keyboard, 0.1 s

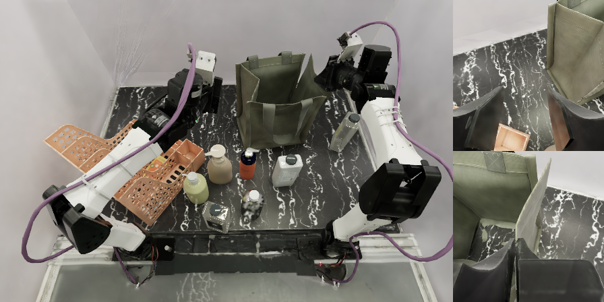R 288 551 605, -39 35 85, 92 12 37, 3. L -70 508 505, 23 28 93, 96 9 -26, 50. Camera 846, -2 86 51, 100 2 0

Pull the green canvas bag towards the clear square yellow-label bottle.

R> x3 L> d23 f1 w8 e1
